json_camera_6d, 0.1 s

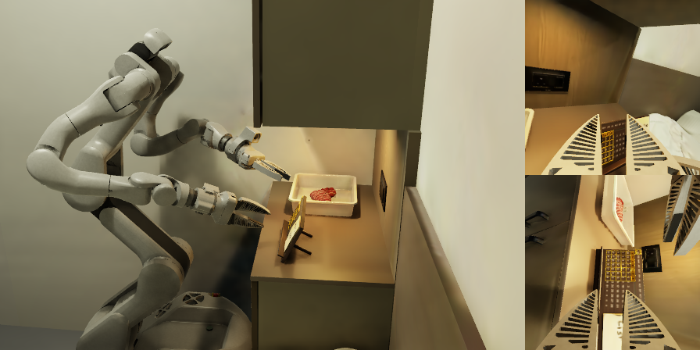R 0 138 1748, 87 28 39, 42 -84 -34, 41. L 65 5 1806, 73 45 -51, -58 3 -81, 41. Camera 822, 0 -94 -34
{"right": {"position": [0.000, 0.138, 1.748], "rotation": [-0.236, -0.463, 0.854, 0.425, -0.840, -0.338], "gripper": 0.041}, "left": {"position": [0.065, 0.005, 1.806], "rotation": [0.352, -0.890, -0.289, -0.583, 0.033, -0.811], "gripper": 0.041}}

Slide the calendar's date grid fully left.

{"done": true}
